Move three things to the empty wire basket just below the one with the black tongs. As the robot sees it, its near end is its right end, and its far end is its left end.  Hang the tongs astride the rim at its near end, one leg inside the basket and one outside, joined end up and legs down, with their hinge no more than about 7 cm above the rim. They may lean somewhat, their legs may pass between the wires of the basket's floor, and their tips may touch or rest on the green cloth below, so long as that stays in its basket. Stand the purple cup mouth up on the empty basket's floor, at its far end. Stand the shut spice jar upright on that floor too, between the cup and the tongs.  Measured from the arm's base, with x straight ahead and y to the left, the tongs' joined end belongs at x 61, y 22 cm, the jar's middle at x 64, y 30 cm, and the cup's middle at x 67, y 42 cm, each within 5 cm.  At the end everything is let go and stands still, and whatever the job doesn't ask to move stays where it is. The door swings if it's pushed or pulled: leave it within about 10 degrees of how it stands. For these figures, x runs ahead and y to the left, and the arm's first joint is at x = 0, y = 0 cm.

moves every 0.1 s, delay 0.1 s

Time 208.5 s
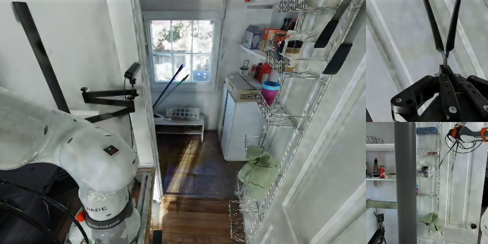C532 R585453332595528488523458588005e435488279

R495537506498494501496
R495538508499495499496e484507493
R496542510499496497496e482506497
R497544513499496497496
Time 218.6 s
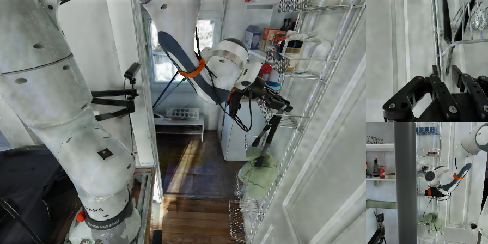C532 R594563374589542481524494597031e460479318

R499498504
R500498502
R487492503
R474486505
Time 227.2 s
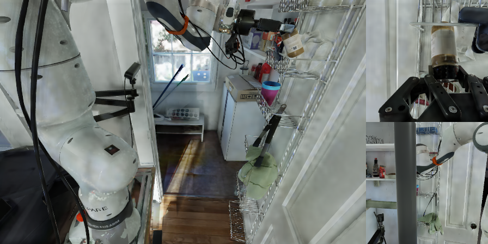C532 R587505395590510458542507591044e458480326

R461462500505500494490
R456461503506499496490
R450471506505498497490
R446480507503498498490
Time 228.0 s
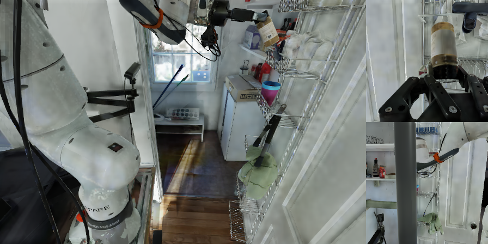C532 R566498400592509462538502593044e450479319

R496535506502499497490
R500537511502498496490
R503538515502498496490
R504523514502498495490
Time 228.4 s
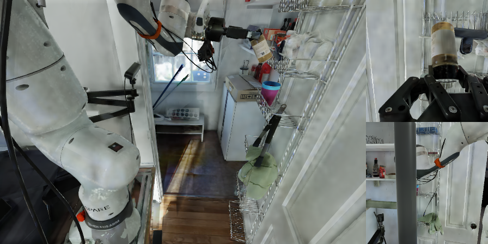C532 R565512400592510463536503593044e451479319

R505522516502498495490
R507522518502497494490
R508527519502497494490
R507518516501497494490
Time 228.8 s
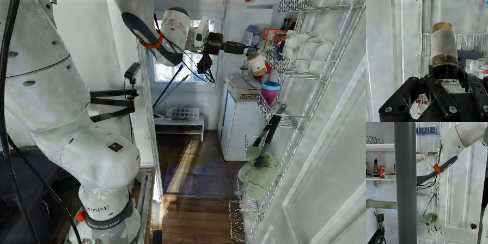C532 R565523402593512465535503594044e452479323

R511519516501497494490
R514518516501497493490
R516518515502497493490
R517517514502498494490
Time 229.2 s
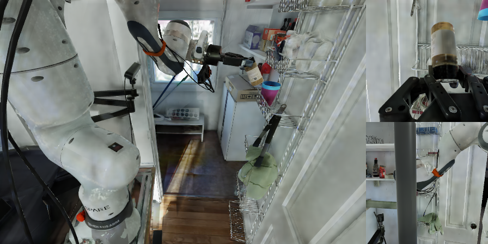C532 R566533404594511467533503594044e455480327

R514509512502498494490
R516502511502498494490
R518496510502498494490
R520494509502498494490
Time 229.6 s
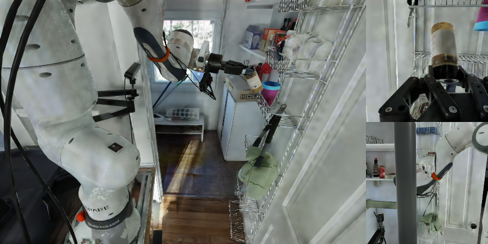C532 R568540405594511467533503594044e457481330

R520493509502499494490
R519493510502499494490
R518493511502499494490
R518492512502498494490
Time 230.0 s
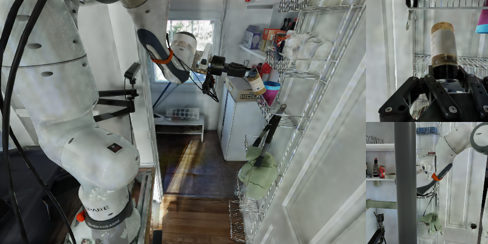C532 R571542404594511467533503595044e458481331

R519492512502498494490
R517490512502499494490
R514489512502499494490
R512488513502499494490
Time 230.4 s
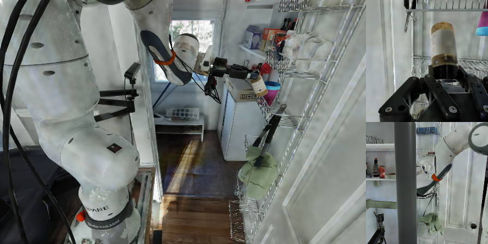C532 R573544404594511468532503595044e459481332

R511487513502499494490
R510487512502499494490
R510487512502499494490
R509489509502499495490
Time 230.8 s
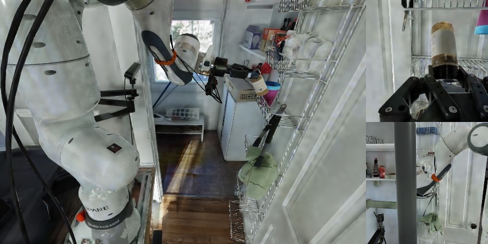C532 R574543405594510468532502595044e459481333

R506493506501500497490
R503496502
hold
R499498498
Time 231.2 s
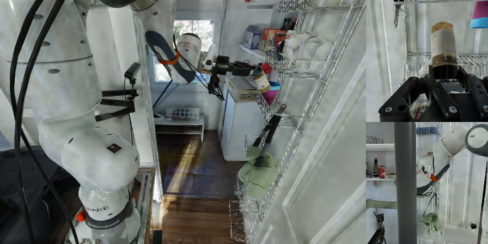C532 R576541408595508469531500595044e460482335

R498499498
R498499498
R498499499
R498500499
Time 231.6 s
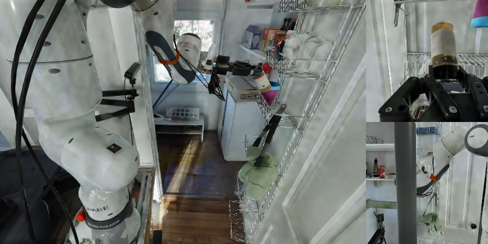C532 R576541408595507469532500595044e461482335

R498500499
R498500499
R498500499
R498500499
R511507496
R524514494500500502490
R524515494
R533522494502499504490
R538525496503499505490
R534522499503498505490
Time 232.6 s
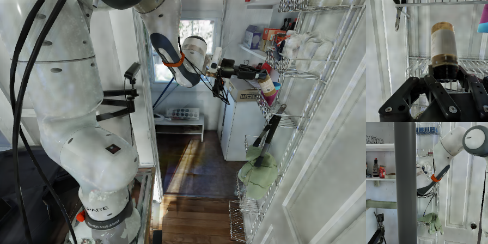C532 R582544404594508468532501595044e463483336

R536525499504499509490
R536528500505499513490
R529523501505499512490
R524522500505500515490
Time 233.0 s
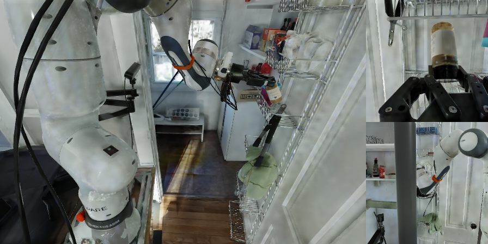C532 R591551403594516469531500595044e466484338

R519521501505500517490
R515520502506500520490
R514518503506500521490
R513517503507500521490
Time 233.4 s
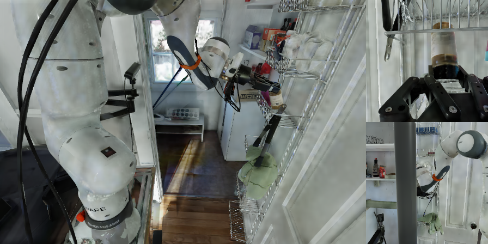C532 R595557401590531470532499595044e469484338

R513516504507499521490
R511511505505499516490
R510510505505498514490
R509511506505498513490
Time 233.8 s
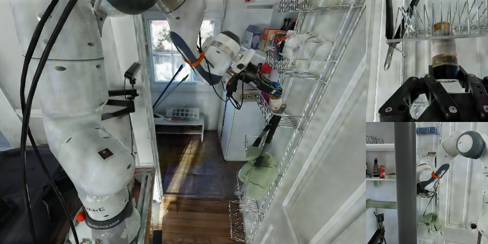C532 R598561400583547471533500594044e470484337

R508511507505498512490
R508510507504498510490
R508509507503498507490
R507510507503498506490
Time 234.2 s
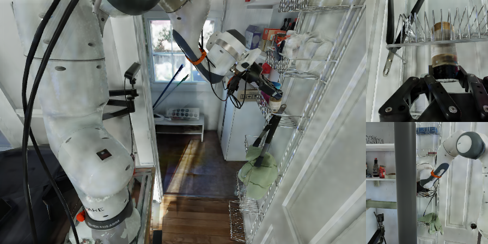C532 R598563400579555473533500595044e471485337

R507509508503498505490
R506507507503498505490
R506503507502498504490
R506501507502499504490
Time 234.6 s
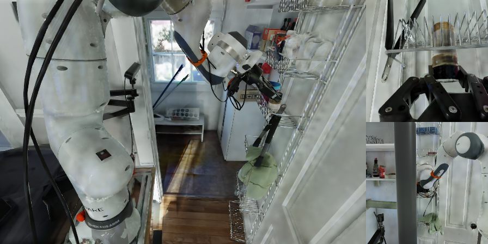C532 R598566400578557473533500595044e472485337

R506500507502499503490
R506500507502499503490
R506501506502498502490
R504501504
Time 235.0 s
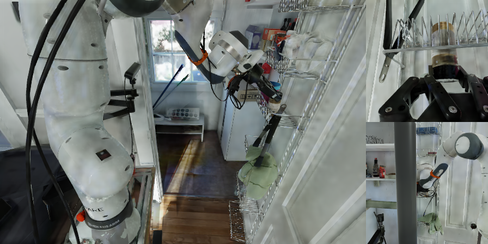C532 R599566401577559474532500595044e472485337

R502501502
hold
hold
hold
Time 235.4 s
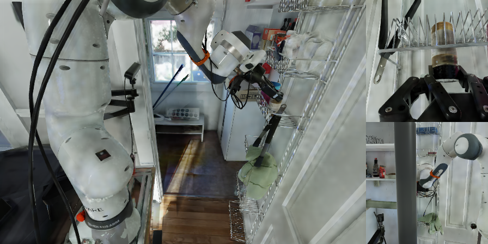C532 R600566402576560475531499595044e473486338

hold
R499500500500500500529
R499500500500500500529
R499500500500500500529
R498500500500500500522
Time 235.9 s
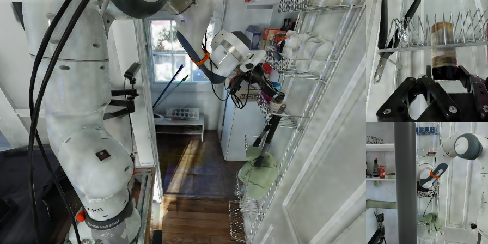C532 R600566402576560475531499595057e473486338

R498501499500500501509
R498501499
R498501499
hold
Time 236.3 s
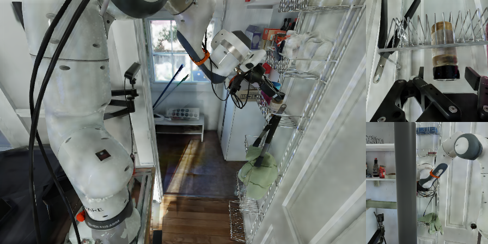C532 R600566402576560476531499595073e473486338

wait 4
R488495503
R477489506
R464485510
R453481510
R458484505
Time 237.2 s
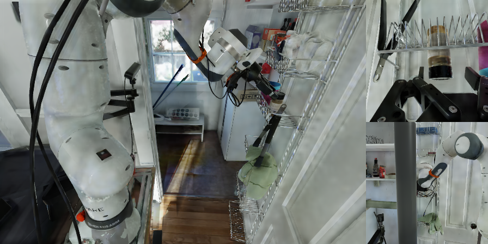C532 R596564405576561477530499595073e471485337

R458486502
R462488499
R464490498
R467491498499503499500
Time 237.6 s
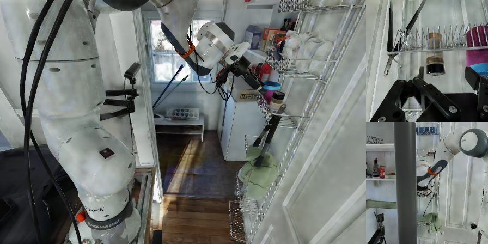C532 R586561409576561477529500596073e467483335

R474493497500503498500
R478494496500503498500
R481495496501503498500
R483495495501503498500
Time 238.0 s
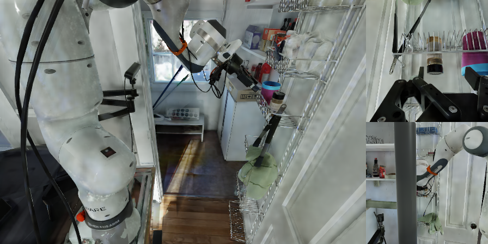C532 R579559411576561477529501596073e464482333

R483494495501503498500
R483494495501503498500
R483494495501504498500
R483494495501504498500
